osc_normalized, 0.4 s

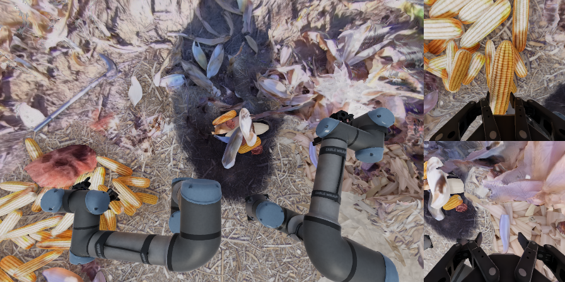R 317 -504 224, -14 13 -98, 0 -99 -14, 87. L 114 526 178, -19 -20 -96, 73 -68 0, 48. Camera 214 93 1144, 17 -6 -98, -8 -100 4

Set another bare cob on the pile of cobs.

[0.000, 0.000, 0.000, 0.000, 0.000, 0.000, -1.00, 0.000, 0.001, -0.121, 0.000, 0.000, 0.000, 0.80]
